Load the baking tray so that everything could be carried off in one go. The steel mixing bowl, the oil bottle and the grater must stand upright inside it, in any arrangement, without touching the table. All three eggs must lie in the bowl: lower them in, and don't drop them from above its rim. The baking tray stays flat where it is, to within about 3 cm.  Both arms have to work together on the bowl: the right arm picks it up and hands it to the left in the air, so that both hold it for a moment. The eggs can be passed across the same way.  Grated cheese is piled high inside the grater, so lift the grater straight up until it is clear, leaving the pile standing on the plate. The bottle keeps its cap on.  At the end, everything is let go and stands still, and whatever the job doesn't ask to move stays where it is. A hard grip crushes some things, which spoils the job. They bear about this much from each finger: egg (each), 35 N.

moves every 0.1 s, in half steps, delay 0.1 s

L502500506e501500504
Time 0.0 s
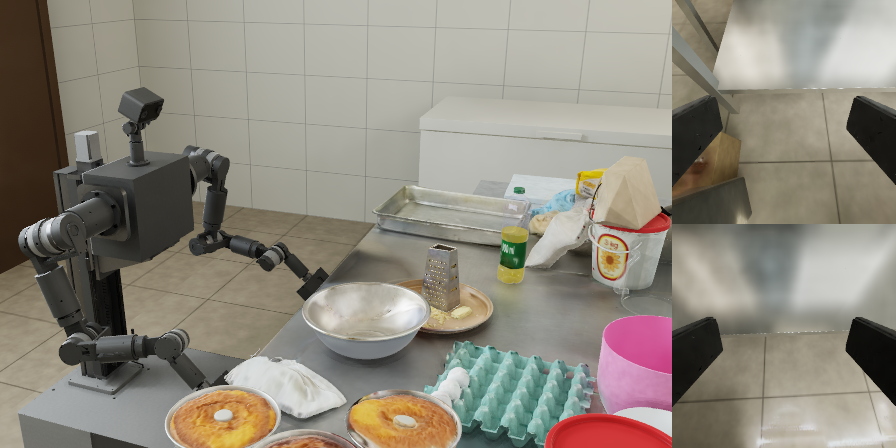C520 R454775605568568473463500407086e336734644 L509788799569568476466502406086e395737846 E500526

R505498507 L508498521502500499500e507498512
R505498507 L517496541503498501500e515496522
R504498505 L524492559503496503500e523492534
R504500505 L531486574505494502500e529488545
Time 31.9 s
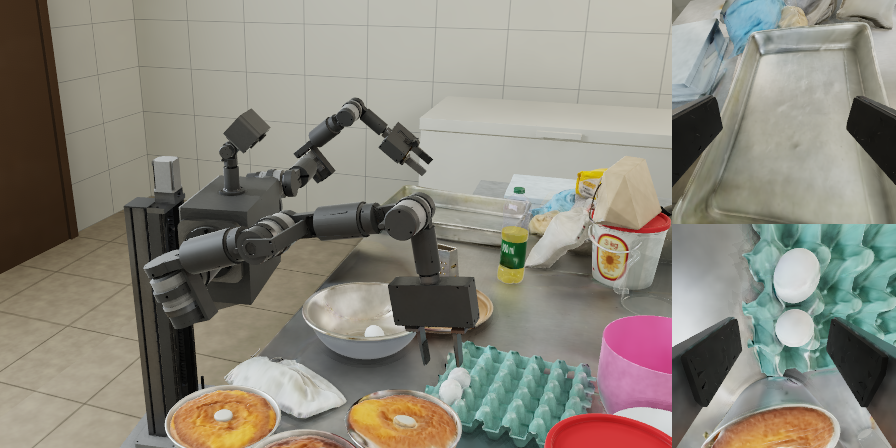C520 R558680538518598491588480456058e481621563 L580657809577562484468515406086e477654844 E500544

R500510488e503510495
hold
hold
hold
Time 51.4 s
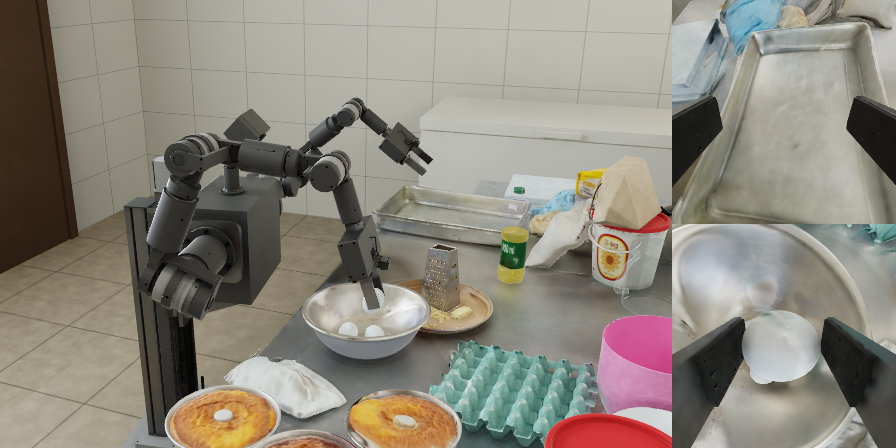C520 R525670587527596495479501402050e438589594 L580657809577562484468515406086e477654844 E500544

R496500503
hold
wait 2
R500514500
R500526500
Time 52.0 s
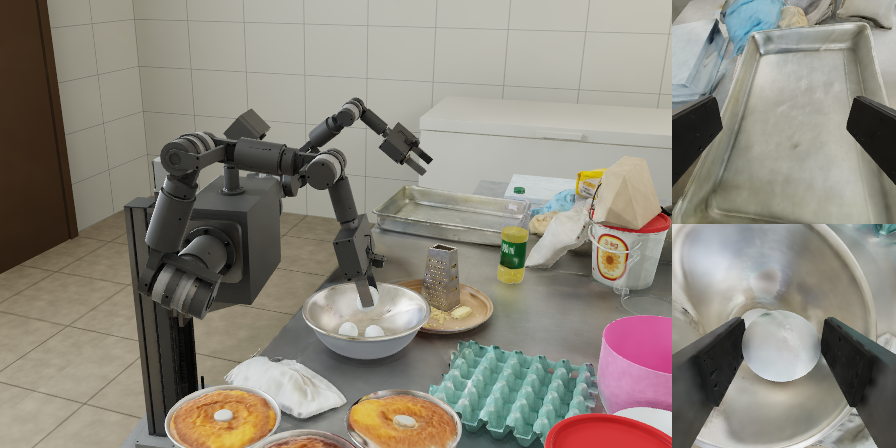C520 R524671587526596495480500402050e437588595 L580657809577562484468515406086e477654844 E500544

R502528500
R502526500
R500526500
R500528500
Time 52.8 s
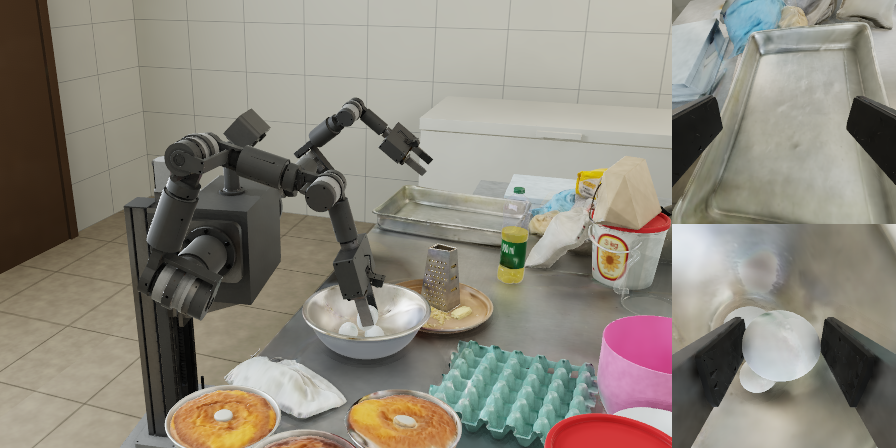C520 R525682586527596494480500402050e439589594 L580657809577562484468515406086e477654844 E500544

R500528500
R500528500
R502528500
R502528500
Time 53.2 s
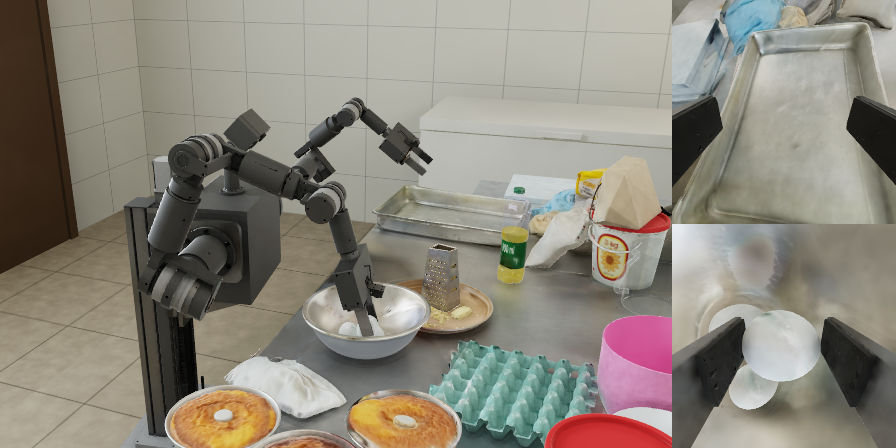C520 R525688586527596494480500402050e441589594 L580657809577562484468515406086e477654844 E500544

R500528500
R500528500
R500520500
R500514500
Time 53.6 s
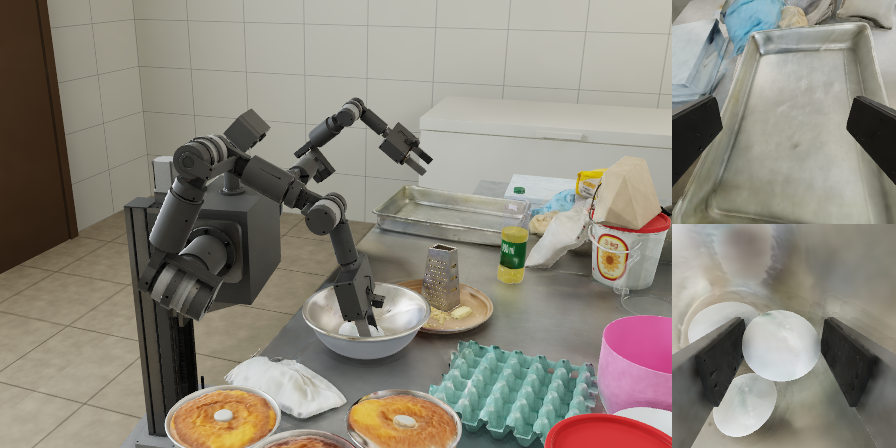C520 R525693586527596494480500402050e443590594 L580657809577562484468515406086e477654844 E500544

R500514500
R500514500
R500508500500500500514
R500502500500500500512
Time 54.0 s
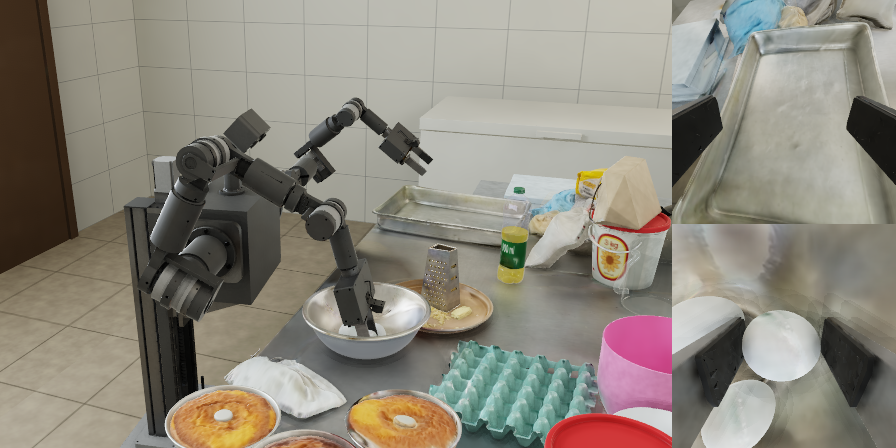C520 R525696586527596494480500402059e444590594 L580657809577562484468515406086e477654844 E500544

hold
hold
hold
hold
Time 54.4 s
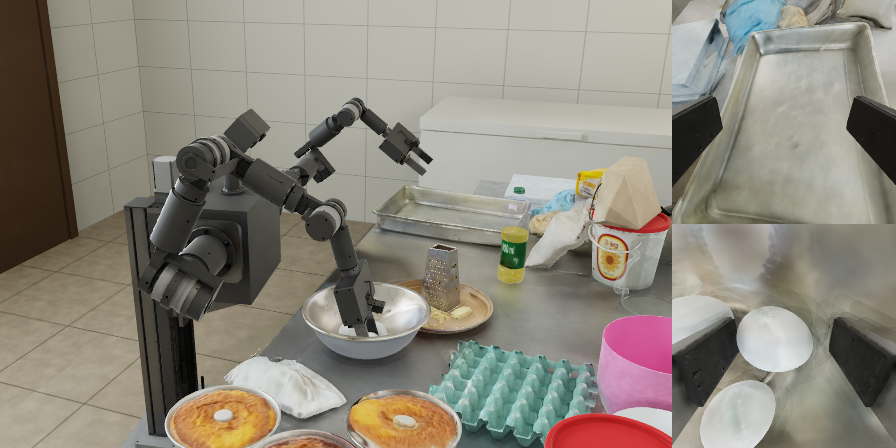C520 R525696586527596494480500402062e444590594 L580657809577562484468515406086e477654844 E500544

R500488500
R500476500
R500474500
R500474500
R500474500
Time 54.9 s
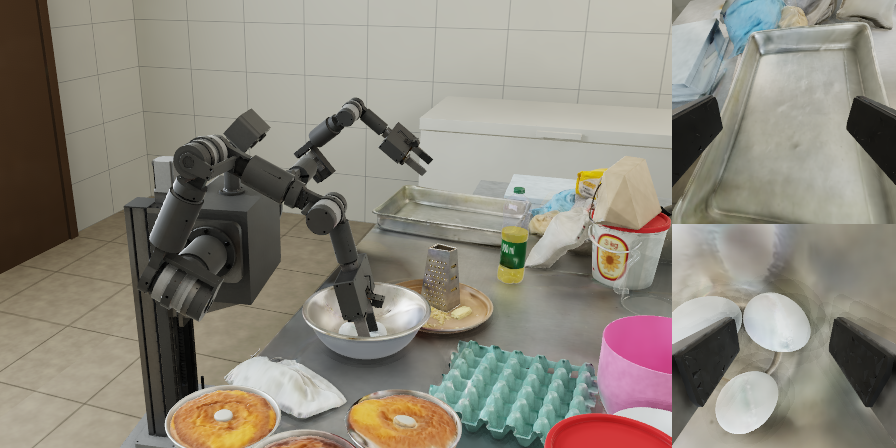C520 R525691587526596495480500402062e442590594 L580657809577562484468515406086e477654844 E500544

R500472500
R500482500
R500484500
R498476500
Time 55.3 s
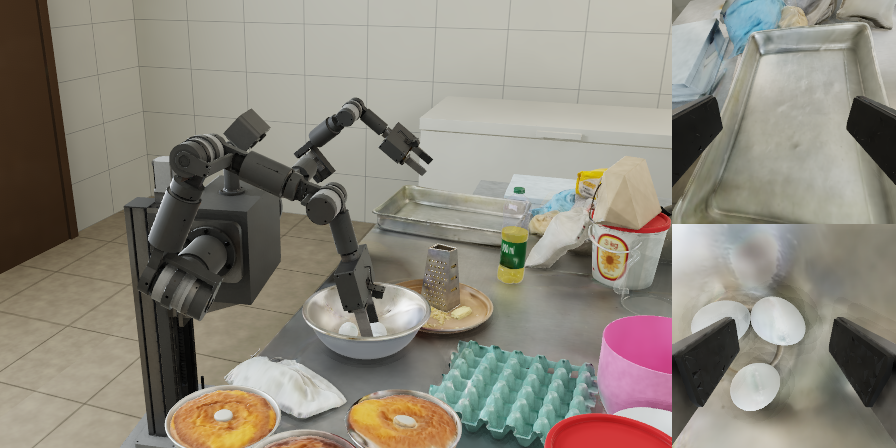C520 R525686587526596495480500402062e441589594 L580657809577562484468515406086e477654844 E500544

R500474500
R500474500
R500472500
R500472500
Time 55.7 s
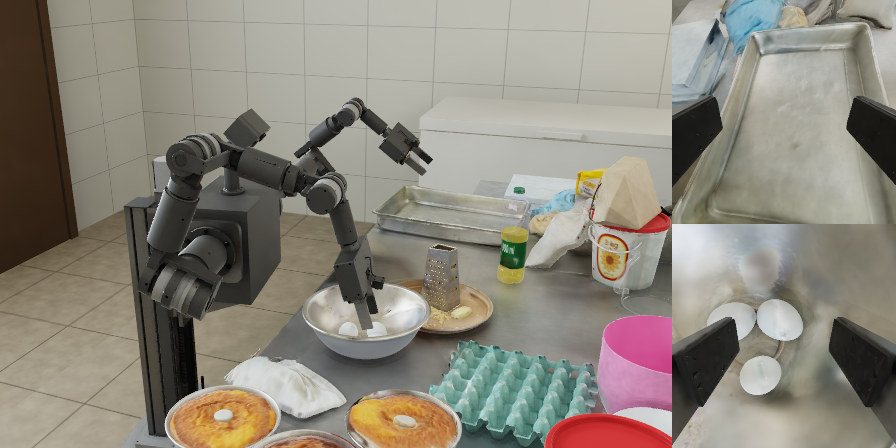C520 R525680587526596495480500402062e439589594 L580657809577562484468515406086e477654844 E500544

R500484500
R500484500
R500476500
R500474500
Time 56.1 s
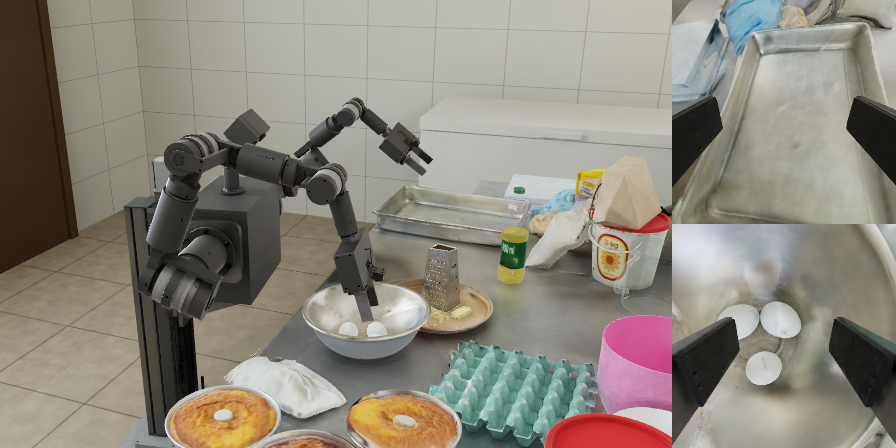C520 R525676587526596495480500402062e438589595 L580657809577562484468515406086e477654844 E500544

R500474500
R500472498
R500474498
R500484500
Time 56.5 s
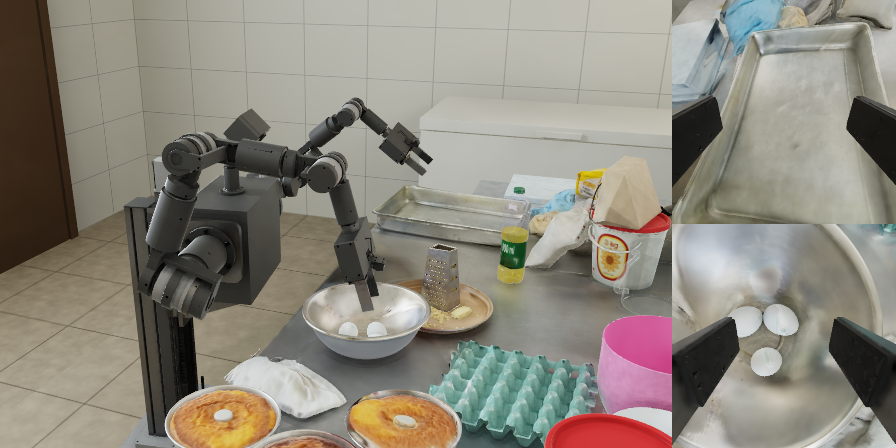C520 R525670587526596495480500402062e437588595 L580657809577562484468515406086e477654844 E500544

R500496500
hold
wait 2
L503498504500496500500e500494500
L515488514500490498500e500484498
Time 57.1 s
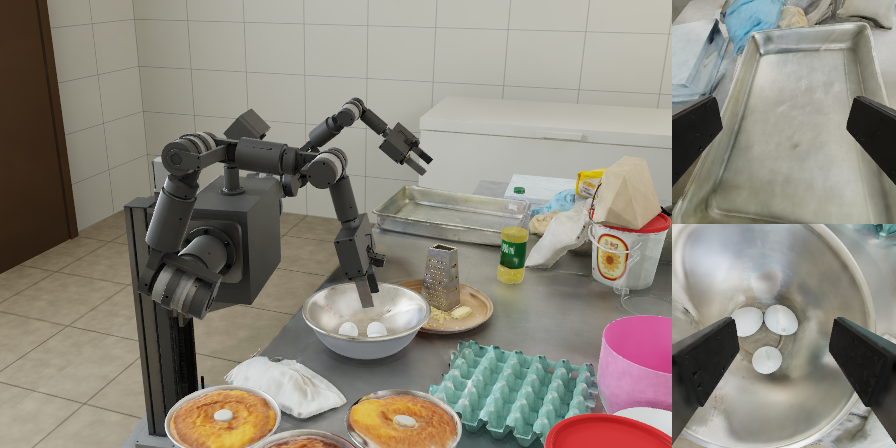C520 R525669587526596495480500402062e437588595 L580657809577562485469515406086e477653843 E500544

L531474523501484494500e499470496
L543460525504478487500e502460491
L556448516505476483500e510450486
L569438500506480479500e520440476
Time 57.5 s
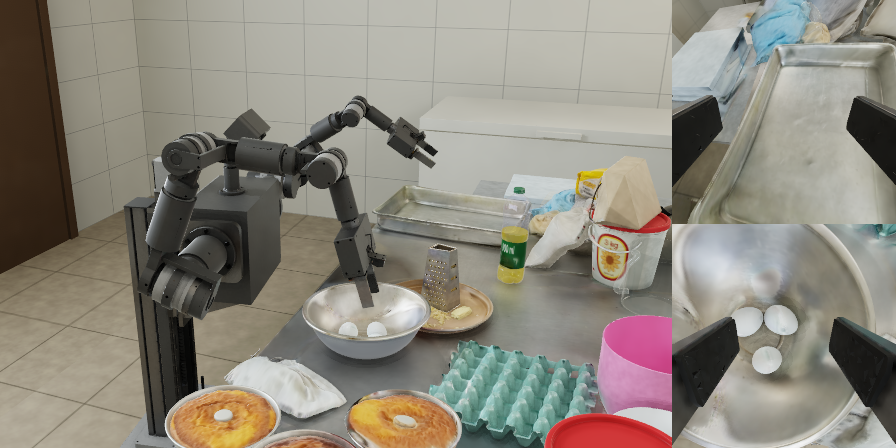C520 R525669587526596495480500402062e437588595 L589648814584555499486518403086e478645841 E500544

L580434469508486476500e533436468
L586436427507494474500e549436455
L592446380506506475500e561442444
L590470337500518478500e572456436
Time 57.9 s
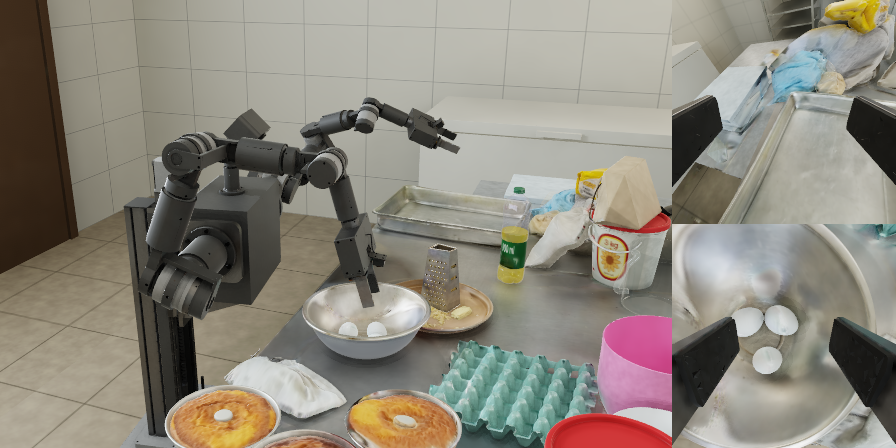C520 R525669587526596495480500402062e437588595 L608634800593537505496523403086e487633832 E500544

L579496295497526482500e581470428
L559528266494534489500e586488423
L536554250489542494500e583502420
L509576248484544501500e576516423
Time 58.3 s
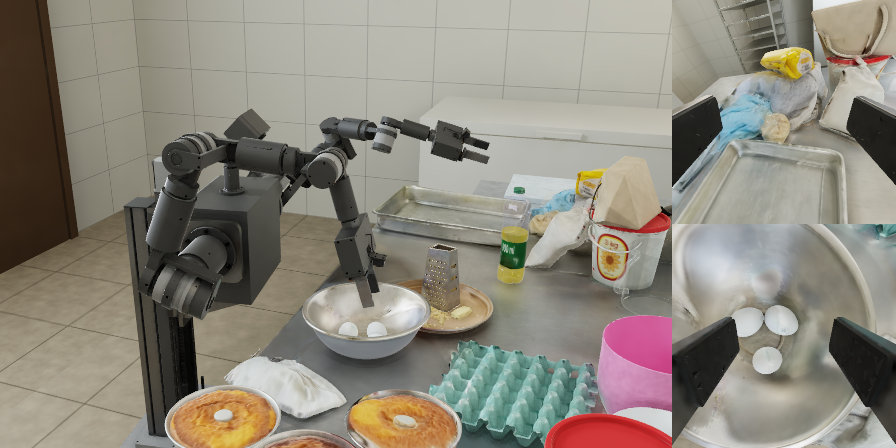C520 R525669587526596495480500402062e437588595 L621637751594527480475518405086e504629817 E500544

L484588265485542509500e570528426
L465586295486540511500e559534434
L457574333486532513500e543532447
L462558379490524510500e531526458
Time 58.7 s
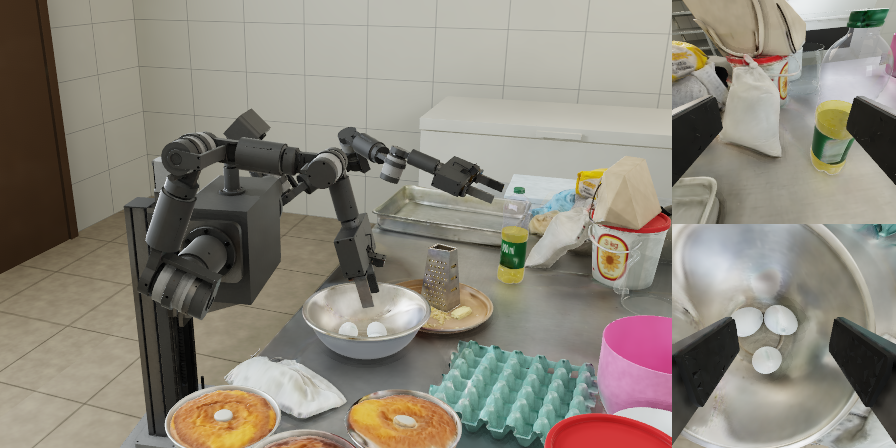C520 R525669587526596495480500402062e437588595 L616654707582529451448504415086e516633804 E500544

L476538433493514507500e516518479
L489512476498506502500e507508493
L499502496
L500502500
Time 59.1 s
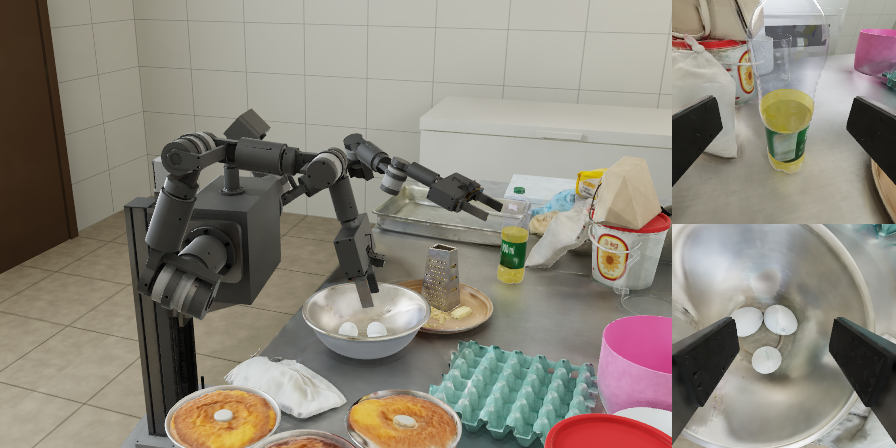C520 R525669587526596495480500402062e437588595 L613658698578529445442500418086e519636799 E500544

hold
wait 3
L509504492
L517508485
L519510482
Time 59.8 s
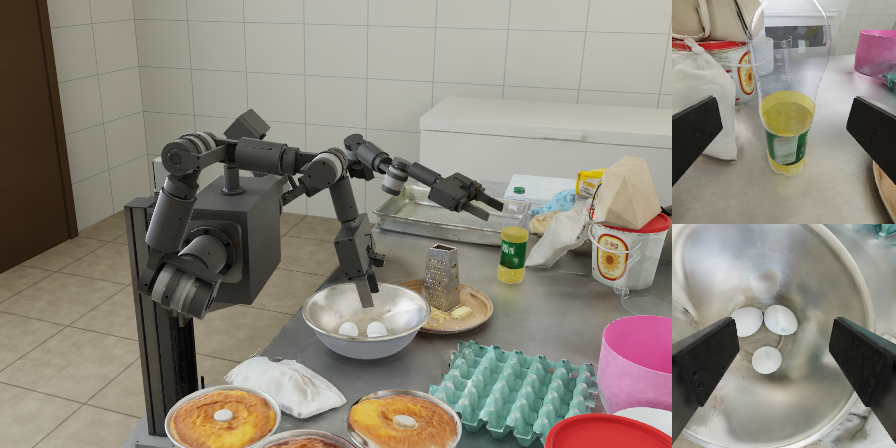C520 R525669587526596495480500402062e437588595 L615658696578529445442500418086e520637798 E500544

L517512481500498500500
L514510485
L516510487
L519510484
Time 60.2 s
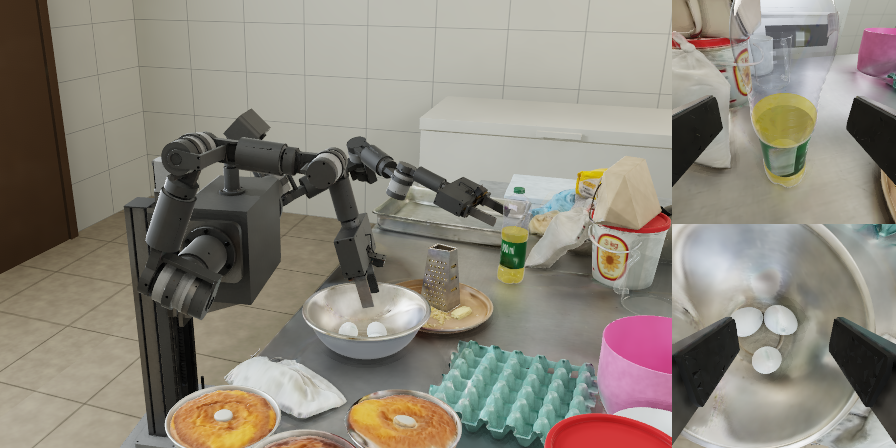C520 R525669587526596495480500402062e437588595 L618660693579529446443500418086e522638793 E500544

L519510484
L519510484
L521510484
L521510484
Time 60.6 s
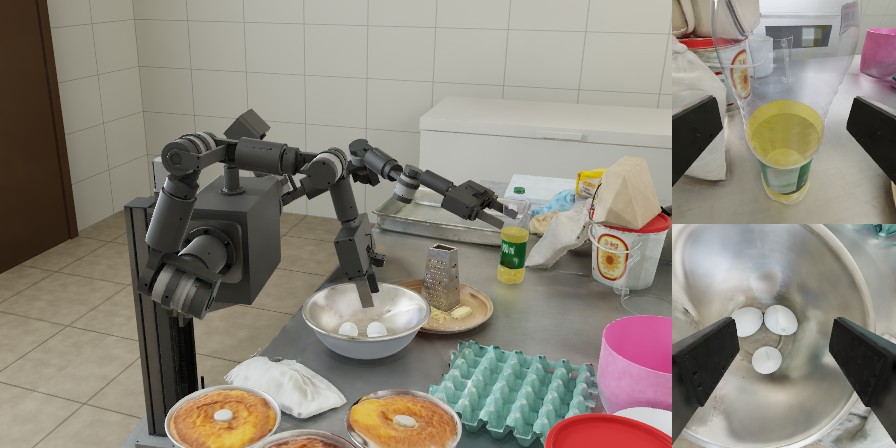C520 R525669587526596495480500402062e437588595 L623662690579528446443500418086e524639788 E500544

L519508484
L518508485
L509506492500500500492
L502502498500500500492
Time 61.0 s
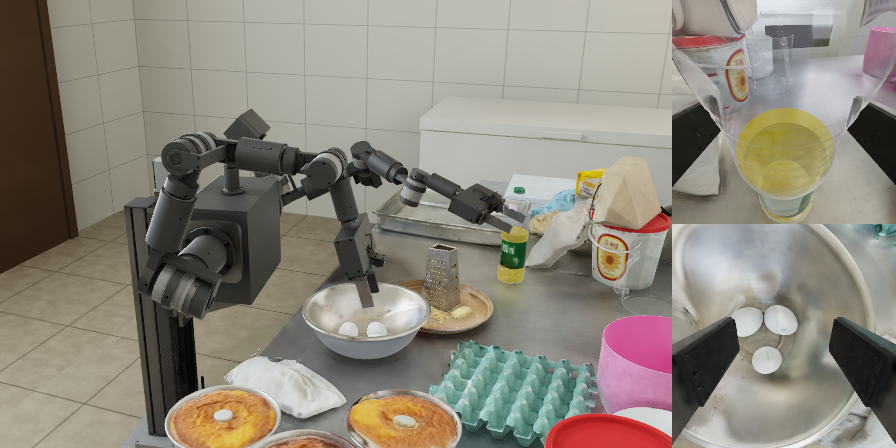C520 R525669587526596495480500402062e437588595 L627663687579529446443500418082e525639784 E500544

L500502500500500500484
L500502500500500500484
L500500500500500500484
L500500500500500500484
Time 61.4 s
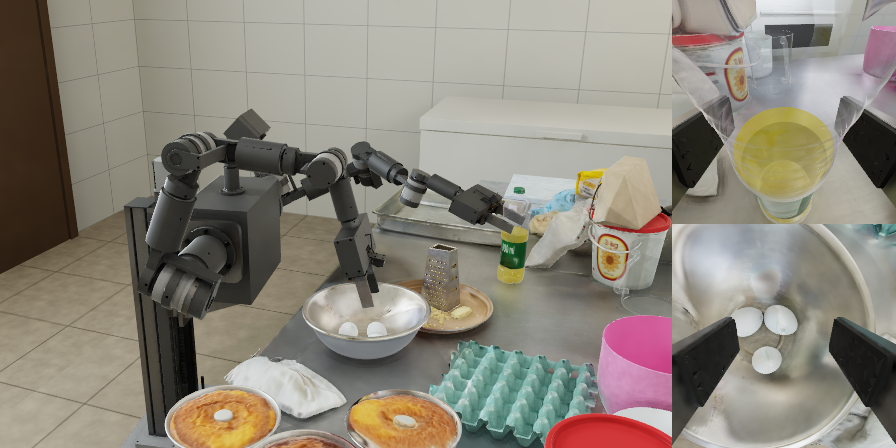C520 R525669587526596495480500402062e437588595 L627663687579529446443500418069e525639783 E500544

L500500500500500500492
L500502500500500500492
L500490500500500500492
L500476500
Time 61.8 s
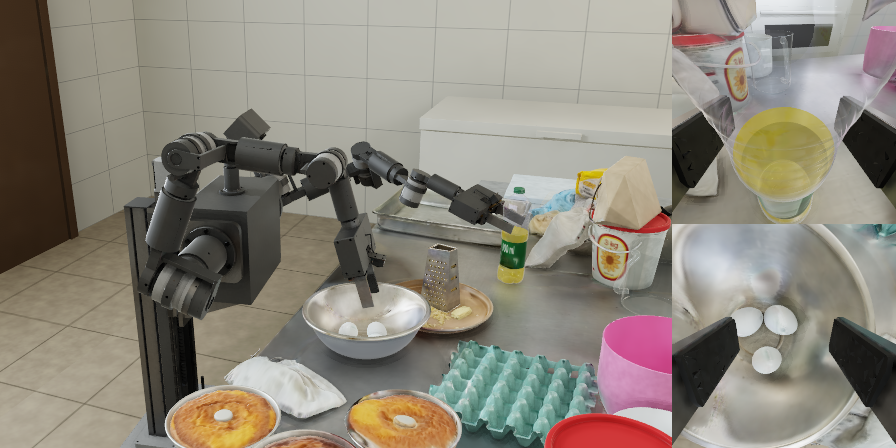C520 R525669587526596495480500402062e437588595 L627663687579529446443500418069e525639783 E500544

L500474500
L494474499
L488474502
L486474503
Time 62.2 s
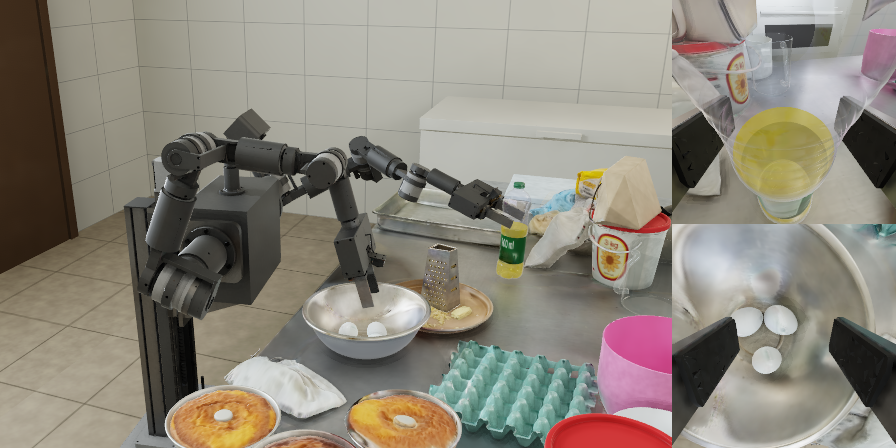C520 R525669587526596495480500402062e437588595 L625659687578530445443500418069e523634783 E500544

L488474502
L488474502
L490482502
L490482502
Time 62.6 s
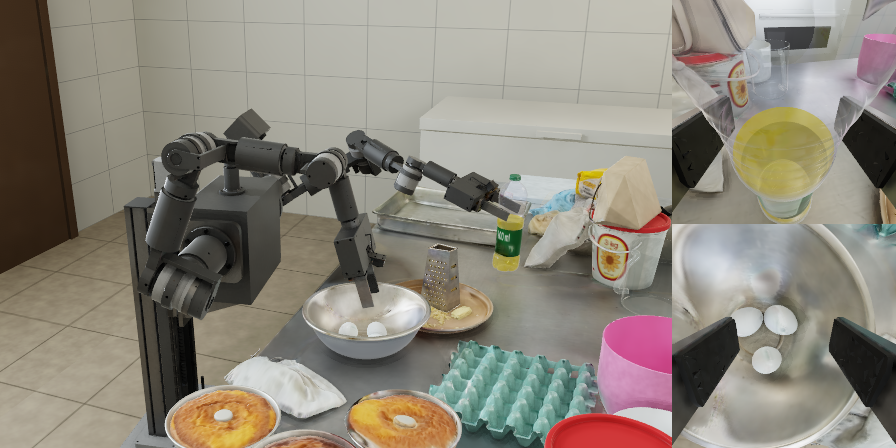C520 R525669587526596495480500402062e437588595 L623654687579530446443500418069e521630784 E500544

L488478502
L486472503
L486474503
L489474504
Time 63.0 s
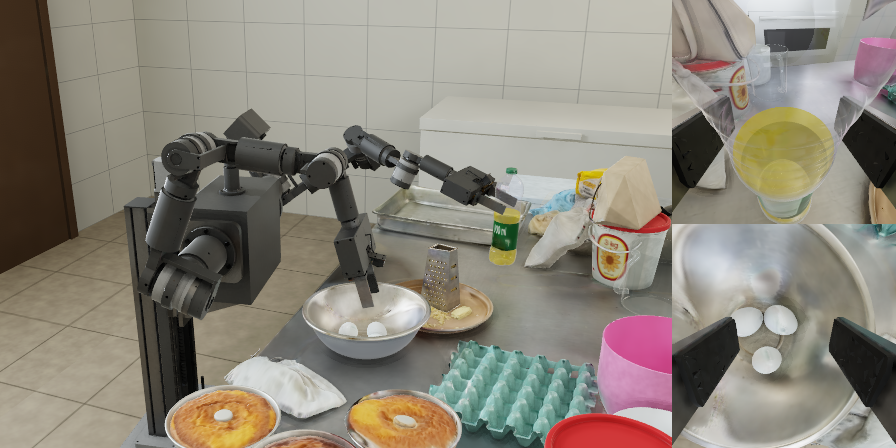C520 R525669587526596495480500402062e437588595 L620649688578530446443500418069e519626784 E500544

L490482502
L490482502
L488478502
L486474503
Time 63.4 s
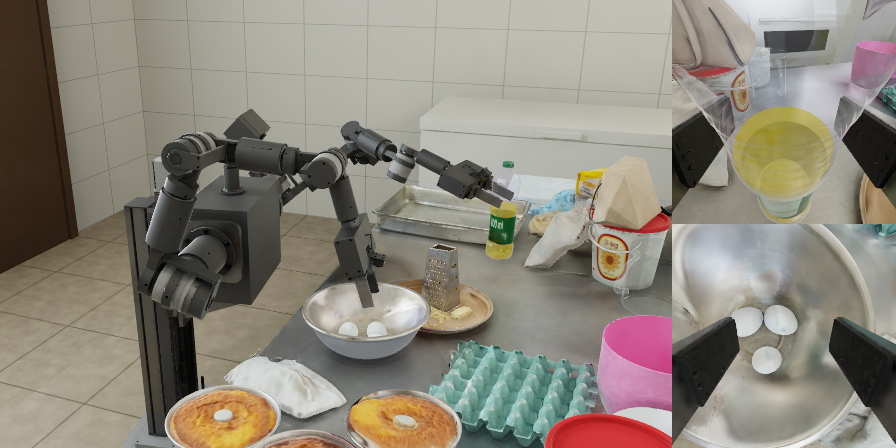C520 R525669587526596495480500402062e437588595 L617645688578530446443500418069e517622785 E500544

L486474503
L486474503
L492482501
L498492500
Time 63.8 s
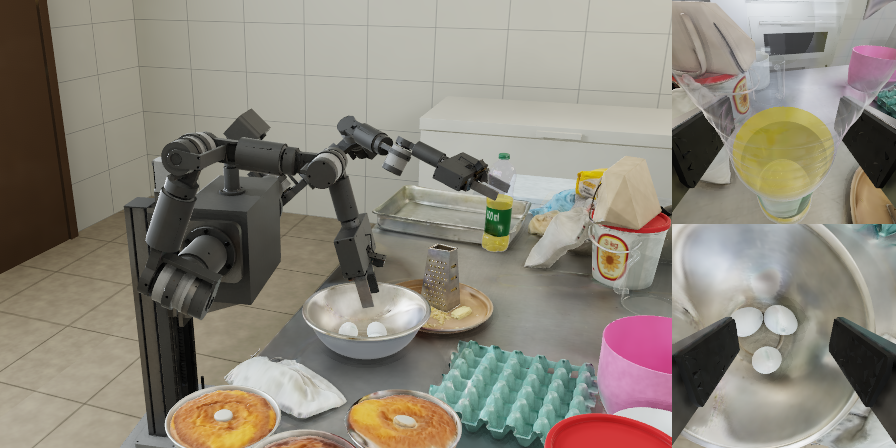C520 R525669587526596495480500402062e437588595 L615640689579530446443500418069e515619786 E500544

hold
hold
hold
L581494621498470500490e498506525
L709492919498404498490e496524576
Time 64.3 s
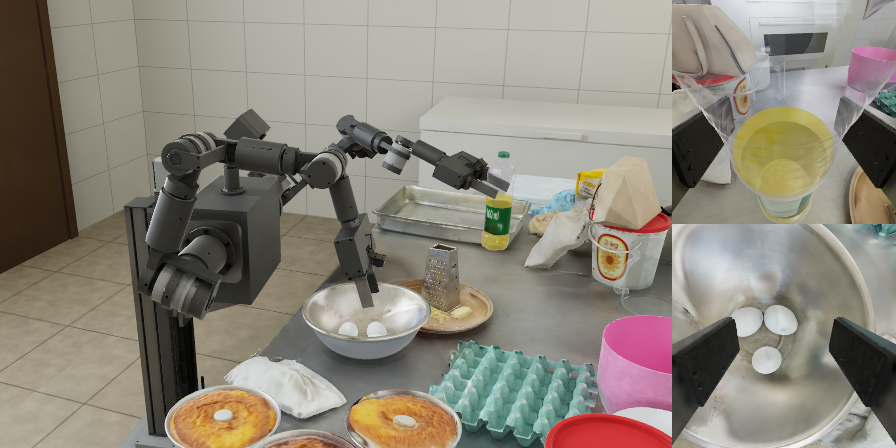C520 R525669587526596495480500402062e437588595 L621639697582529451450499414069e514620789 E500544

L652498836500424498490e497522560
L614518957500402502490e492528567
L562514830500430502490e493522550
L523524799502438502490e493518540
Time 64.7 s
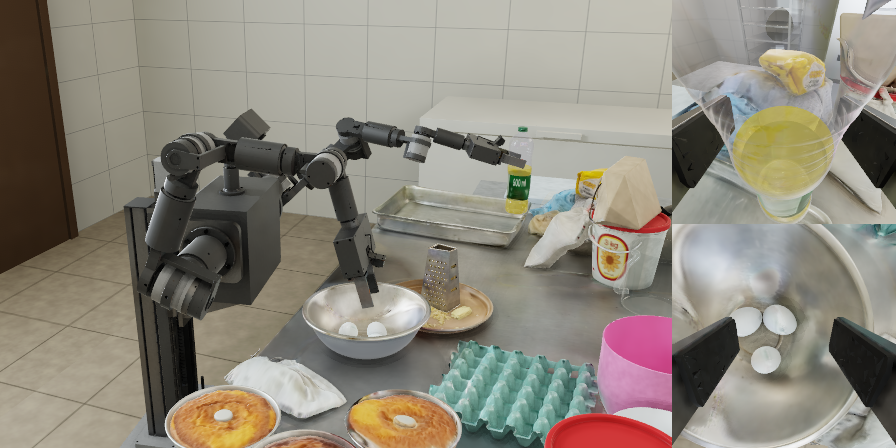C520 R525669587526596495480500402062e437588595 L647641781595530510511500401069e513624800 E500544

L503512660498466500490e496512523
L500502543502492500490
L501498494
hold
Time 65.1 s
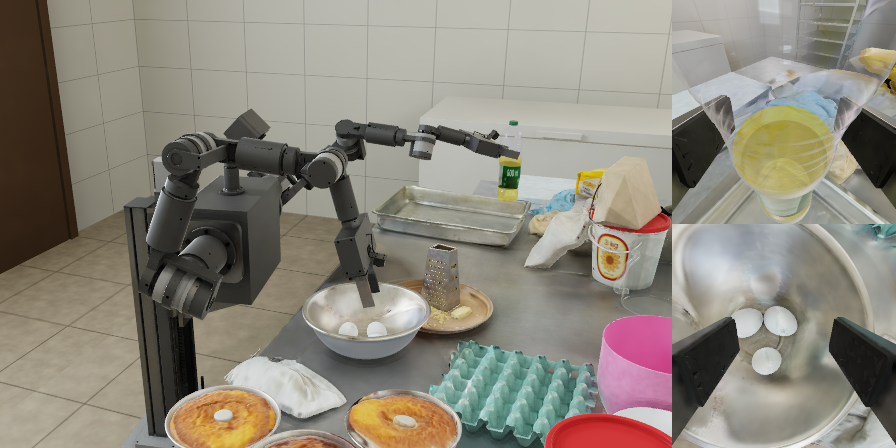C520 R525669587526596494480500402062e437588595 L647642800593529523524500403069e512627805 E500544

hold
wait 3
L500512500
L500524500
L500530500
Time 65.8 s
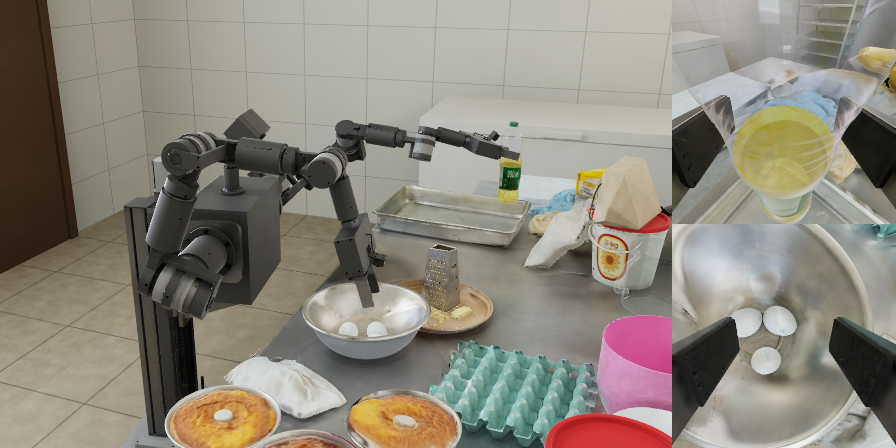C520 R525669587526596494480500402062e437588595 L647645800593529523524500403069e512628806 E500544

L500530500
L500528500
L500524500
L500524502
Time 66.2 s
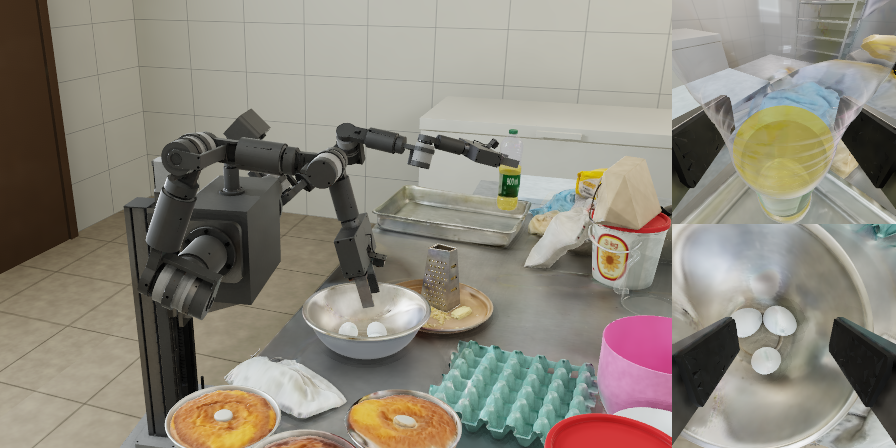C520 R525669587526596494480500402062e437588595 L647650799593529523524500403069e513630807 E500544

L500528500
L500530500
L500528502
L500528500
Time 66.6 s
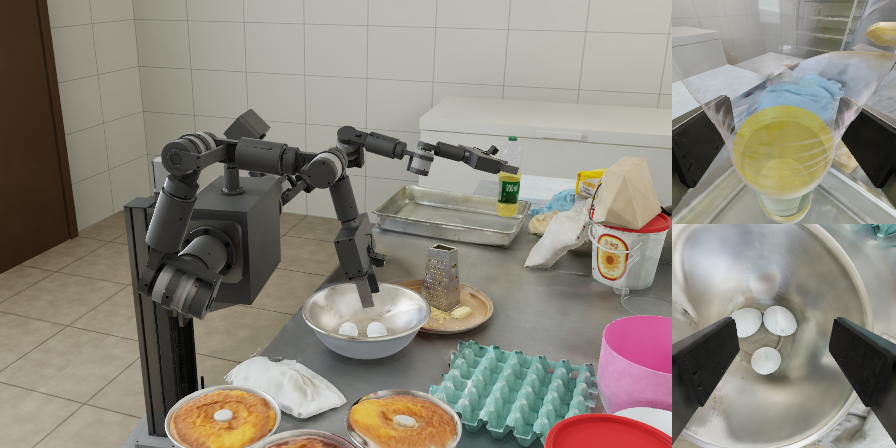C520 R525669587526596494480500402062e437588595 L647656799593529523524500403069e514633809 E500544

L500526500500498502490
L500518500
L500514500
L500514500
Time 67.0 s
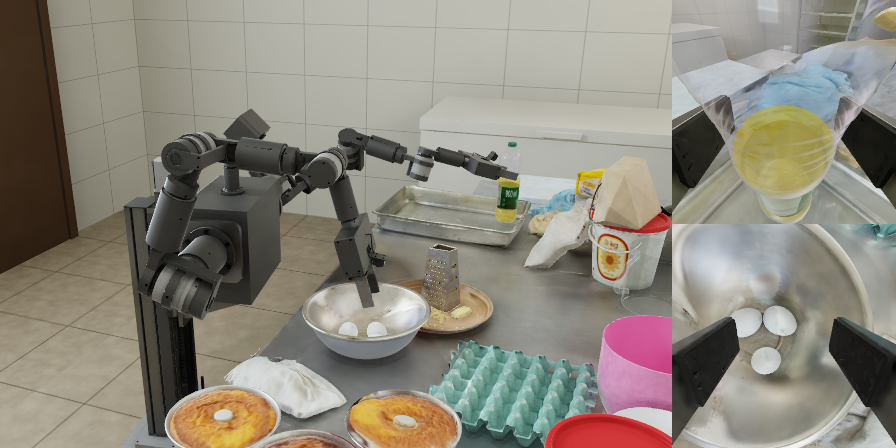C520 R525669587526596494480500402062e437588595 L647660800592530524525500403069e514635809 E500544

L500514502
L500514500
L500514500
L500508500500500500518
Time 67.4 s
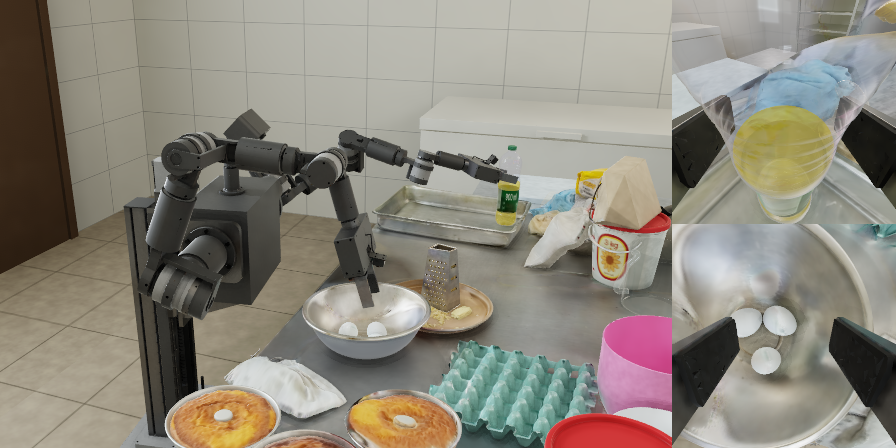C520 R525669587526596494480500402062e437588595 L648663799593530524525500403069e514636809 E500544

L500502500500500500518
L500502500500500500507
hold
hold
